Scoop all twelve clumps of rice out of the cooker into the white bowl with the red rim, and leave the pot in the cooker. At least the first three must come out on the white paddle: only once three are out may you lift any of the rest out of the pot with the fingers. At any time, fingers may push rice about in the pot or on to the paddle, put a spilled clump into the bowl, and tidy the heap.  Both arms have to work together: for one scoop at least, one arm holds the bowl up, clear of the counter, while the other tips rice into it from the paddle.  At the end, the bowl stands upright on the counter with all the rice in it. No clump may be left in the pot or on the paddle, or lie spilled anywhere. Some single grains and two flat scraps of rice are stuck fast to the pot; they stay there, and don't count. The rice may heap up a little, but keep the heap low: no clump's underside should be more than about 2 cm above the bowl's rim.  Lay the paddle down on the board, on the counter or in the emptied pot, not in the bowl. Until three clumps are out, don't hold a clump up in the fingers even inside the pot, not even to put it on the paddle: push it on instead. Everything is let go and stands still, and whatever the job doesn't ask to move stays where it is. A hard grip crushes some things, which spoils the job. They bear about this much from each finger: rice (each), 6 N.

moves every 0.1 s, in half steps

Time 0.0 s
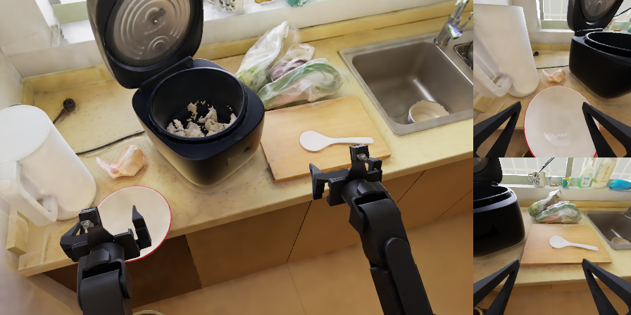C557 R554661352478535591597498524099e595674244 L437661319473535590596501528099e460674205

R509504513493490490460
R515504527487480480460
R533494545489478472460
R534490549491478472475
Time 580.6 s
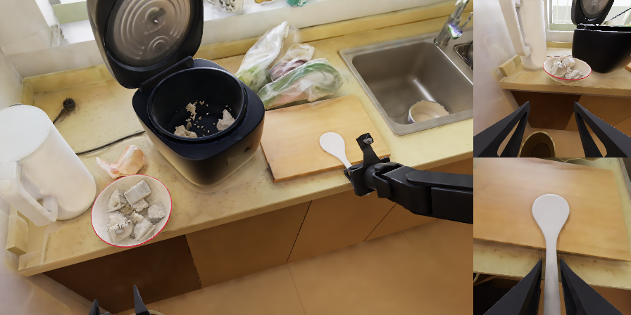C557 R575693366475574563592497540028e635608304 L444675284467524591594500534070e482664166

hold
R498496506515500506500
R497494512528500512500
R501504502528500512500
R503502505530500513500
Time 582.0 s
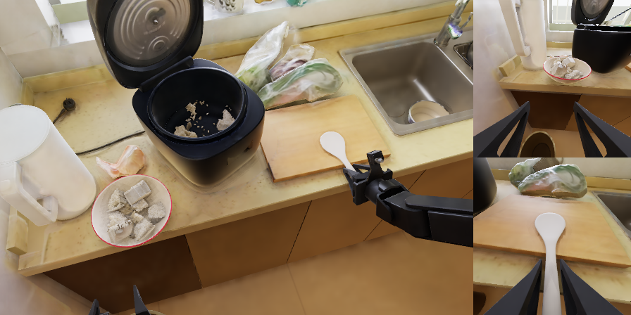C557 R575693368466542584592497539028e635616300 L444675284467524591594500534070e482664166

R499494504
R501496504
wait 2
R500498500500500500473
R500500500500500500473
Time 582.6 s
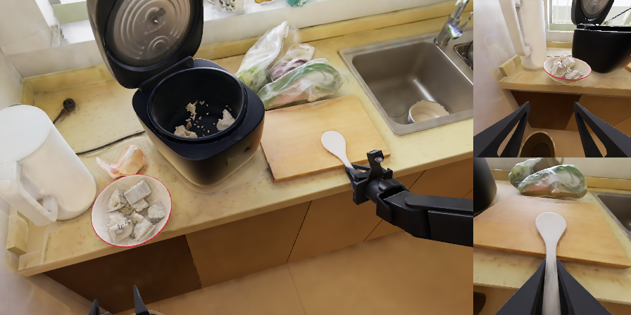C557 R575692368466542584592497539016e635616300 L444675284467524591594500534070e482664166

R500500500500500500485
R500500500500500500485
R500498500500500500485
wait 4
R499472496
R498446491
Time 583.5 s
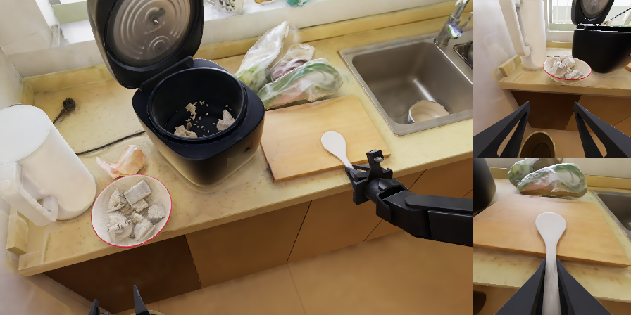C557 R574691367466544583592497539016e636614300 L444675284467524591594500534070e482664166

R478406483493494496490
R461380483486492492490
R437360480485490494490
R430368469481488493490
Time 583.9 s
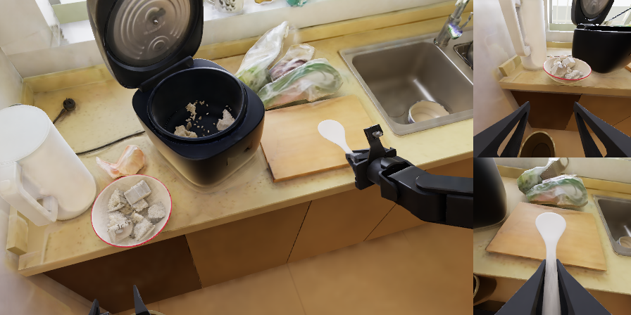C557 R568671365468557576591495542016e640603301 L444675284467524591594500534070e482664166

R431376463481488493490e507452506
R441376468482490491490e500458508
R439374472481490493490
R431364480485488494490
